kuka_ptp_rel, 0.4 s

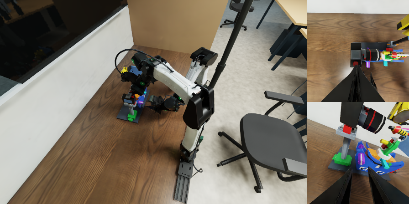R joints 63 105 43 30 61 7, 306 34 113, 97 -2 -26, 8 -93 37, 35. L joints -32 97 99 -66 -17 -30, 365 81 251, 52 4 -85, 4 -100 -2, 0. Camera 117 508 782, 19 -59 -79, -95 -31 0

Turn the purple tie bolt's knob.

R: PTP_REL {A1 0.23, A2 -0.05, A3 -0.31, A4 0.74, A5 -0.08, A6 -0.64}
R: GRIP(34.0)
L: PTP_REL {A1 0.02, A2 0.02, A3 0.03, A4 -0.11, A5 0.04, A6 -0.01}
